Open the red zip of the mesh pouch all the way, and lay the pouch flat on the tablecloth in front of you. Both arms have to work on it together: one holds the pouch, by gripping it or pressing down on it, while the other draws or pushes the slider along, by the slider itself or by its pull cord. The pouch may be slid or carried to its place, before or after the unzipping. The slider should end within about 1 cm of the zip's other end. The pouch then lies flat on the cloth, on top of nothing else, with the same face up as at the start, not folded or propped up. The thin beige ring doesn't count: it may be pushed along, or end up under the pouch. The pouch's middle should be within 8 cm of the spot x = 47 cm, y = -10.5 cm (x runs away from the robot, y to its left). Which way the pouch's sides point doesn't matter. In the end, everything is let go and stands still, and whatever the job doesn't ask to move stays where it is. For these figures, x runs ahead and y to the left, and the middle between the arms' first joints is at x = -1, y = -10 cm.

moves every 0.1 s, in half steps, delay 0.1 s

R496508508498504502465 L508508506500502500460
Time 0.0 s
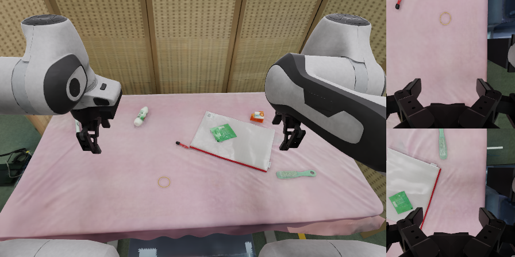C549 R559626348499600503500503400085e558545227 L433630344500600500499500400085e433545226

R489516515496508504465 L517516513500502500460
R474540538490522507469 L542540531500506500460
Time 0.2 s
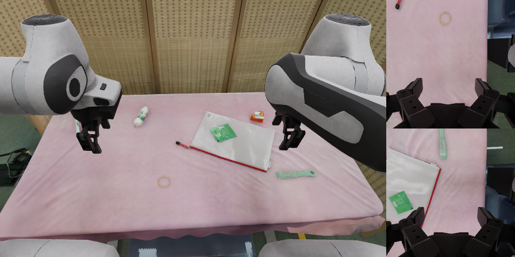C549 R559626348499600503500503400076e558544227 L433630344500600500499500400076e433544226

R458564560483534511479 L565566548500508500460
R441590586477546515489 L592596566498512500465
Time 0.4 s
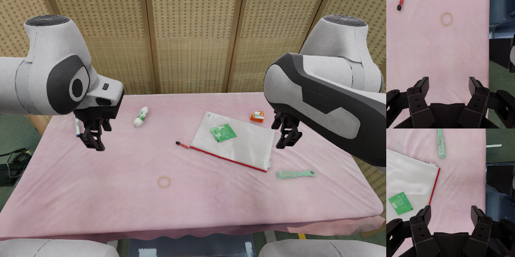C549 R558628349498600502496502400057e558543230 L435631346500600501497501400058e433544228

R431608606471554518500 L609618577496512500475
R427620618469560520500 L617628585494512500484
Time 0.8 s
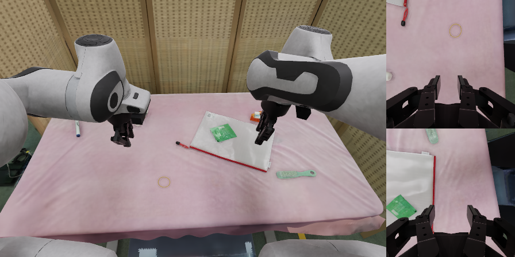C549 R550639359490599494475491404050e558537249 L447642354500600503490503401028e433539241

R424624628467564520500 L622626598494510500500
R422622627467564520500 L622626600494510500500
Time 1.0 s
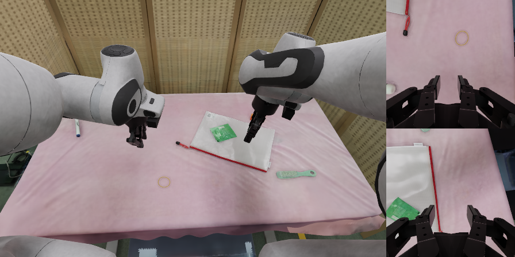C549 R544650368482598486458480411050e557537268 L457653361499600502485502401028e435537256

R422622627467564520500 L622628602494512500500
R422622627469564520500 L620630604494512500500
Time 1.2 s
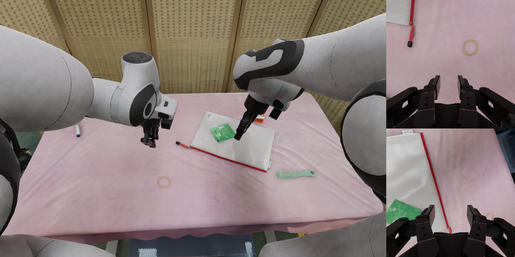C549 R539658376475595482446471421050e557539283 L466660367500600502481502402028e438537269

R420622627469564520500 L620630604496512500500
R424618622471560520500 L614626601496512502500
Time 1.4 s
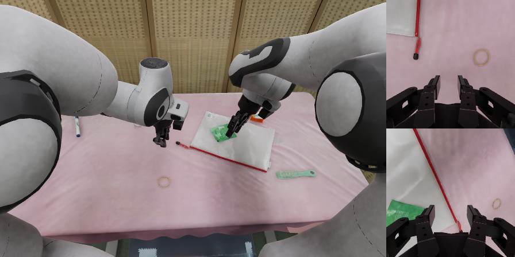C549 R534666384468592479436463433050e557543296 L474668373500600501477501403028e440539282

R427612618473556518500 L610622597498510502500
R436598602477548517500 L595608584498508502500
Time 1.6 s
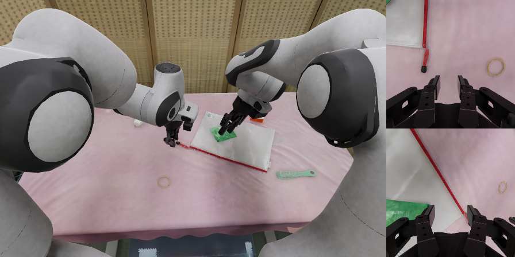C549 R530672389462590478431457442050e557547304 L480674378500600500475501403028e443542291

R444584591479542513500 L582594573498506500500
R458560570485532509500 L559572558
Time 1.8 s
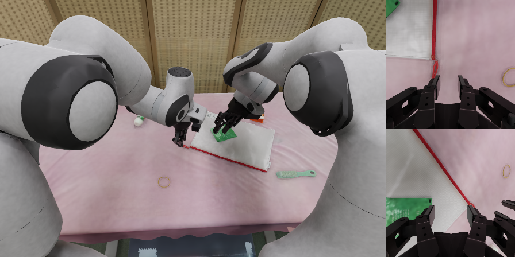C549 R525681397454586478426449456050e557555315 L489683384500600500471500404028e446548302

R467542554490524507500 L541552545500502502500
R476524537494516506500 L524534532
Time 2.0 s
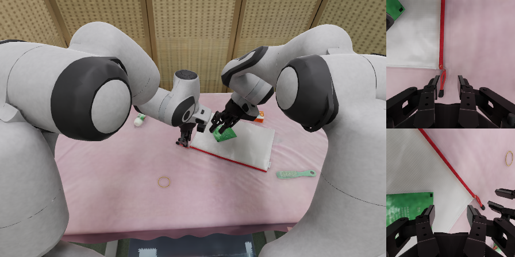C549 R523685402451584478424446464050e557559320 L493688388501600499470499405028e449552308

R482512525496512504500 L513520521
R487506515498508502500 L507514512
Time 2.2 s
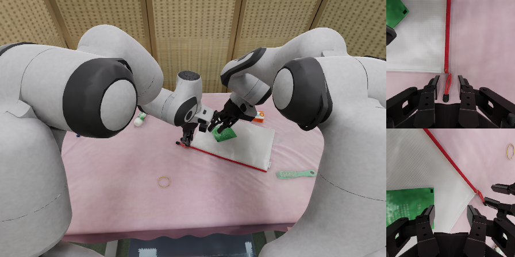C549 R522687403450584478423445466050e557561322 L494689389501600499469499405028e449554310

R489504509498506502500 L503512508
R490504507498506502500 L502512506
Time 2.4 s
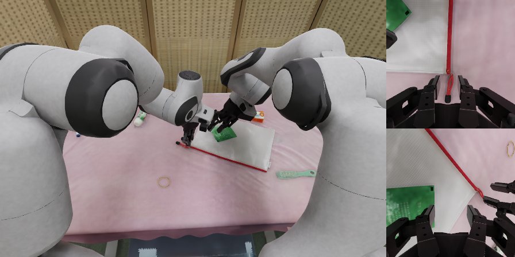C549 R522687404449584479423445467050e557562323 L495689390501600499469499405028e450554311

R490504505498506502500 L502514504
R490504505 L502512504
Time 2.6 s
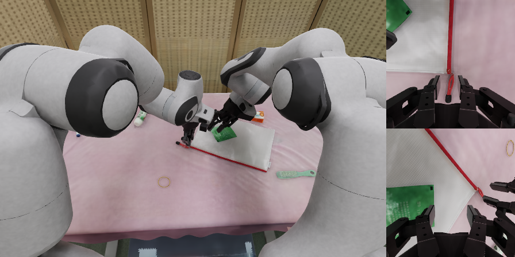C549 R521687405449583479423445468050e557562323 L495690391501600499469500405028e450555311

R494506504 L500510504
R496504504 L500506504
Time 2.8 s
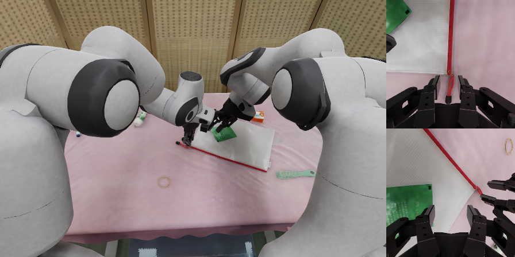C549 R521687405448583479423444469050e557562323 L495690391500600499469499405028e450555311

hold
hold
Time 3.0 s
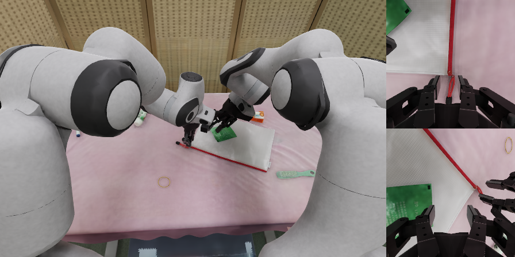C549 R520688405448583479423444470050e557563323 L495691391500600499470499405028e450556312

hold
hold
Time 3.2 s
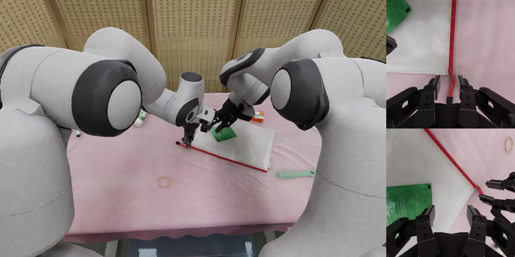C549 R520688405448583479423444470050e557563324 L495691391500600499470499405028e450556312

L498498498
L498498496
L498498496
L498498496
L498498496
L498498496
L511508491504500506500
L521518485505498512500
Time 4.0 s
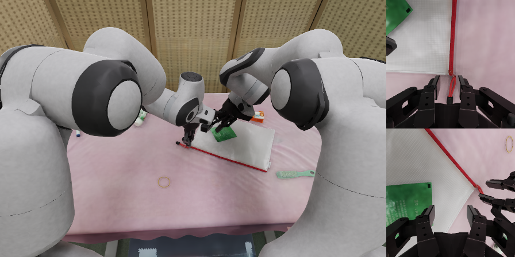C549 R520688406448583479423444470050e557563324 L495691391499600499470499405028e451556312

L523520483505498512500
L521526485503498508500
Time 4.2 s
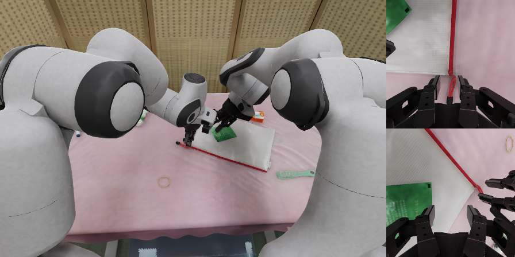C549 R520688406448583479423444470050e557563324 L496692391496600501470500405028e452556312

L510530493
L498530502
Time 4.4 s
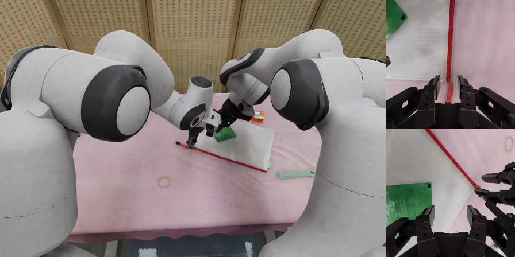C549 R520688406448583479423444470050e557563324 L498693389494600502470500405028e454556311

L494528508
L497524510
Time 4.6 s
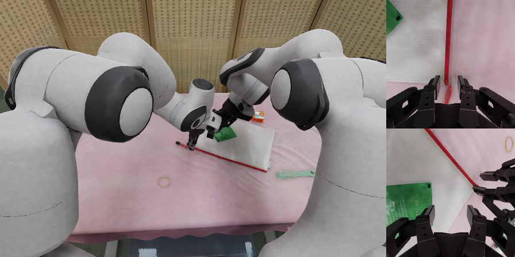C549 R520688406448583479423444470050e557563324 L498695388493600501470499405028e455557312

L501522508
L505522508
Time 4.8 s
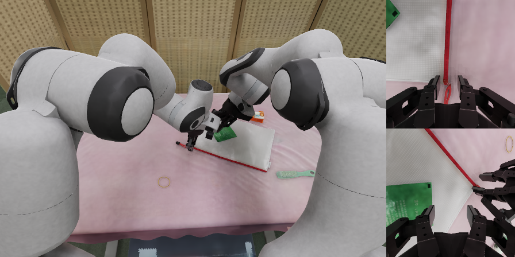C549 R520688406448583479423444470050e557563324 L497696388492600501470499404028e455558313

L507520508
L507520508
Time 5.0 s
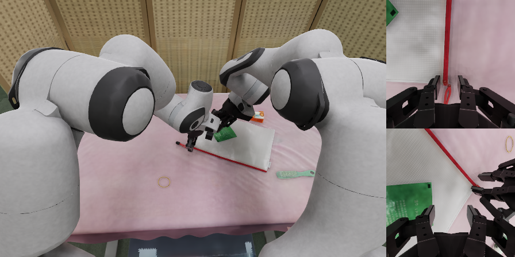C549 R520688406448583479423444470050e557563324 L497697388492600501470499404028e455558313

L507518508
L507518508502500498472
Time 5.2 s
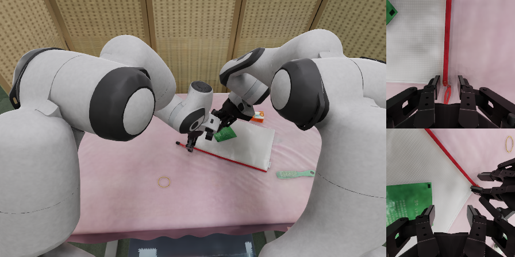C549 R520688406448583479423444470050e557563324 L497697388492600501470499404028e455558313

L507518508502500498472
L506516506500500498476
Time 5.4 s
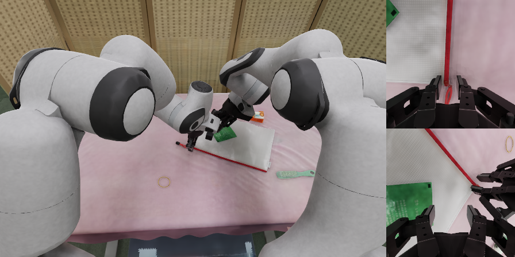C549 R520688406448583479423444470050e557563324 L498697389493600502470499404020e455558313

L504516504500500498485
L504514502500500498493
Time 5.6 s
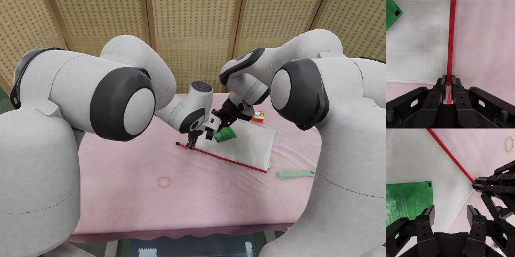C549 R520688406448583479423444470050e557563324 L498697389493600502470500405008e455558313

L504512502500500498493
L504510502500500498493
